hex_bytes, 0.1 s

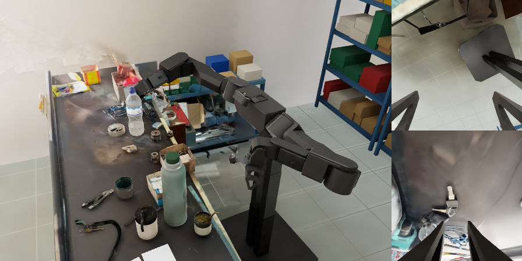R -353 1103 1800, -29 93 21, -59 0 -81, 30. L 225 1030 1151, -13 99 1, 10 0 100, 99. Base. Camera 1156, 0 56 83, 100 0 0

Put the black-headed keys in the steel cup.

8007EE80A80280680BB09800800800800800800021800800800
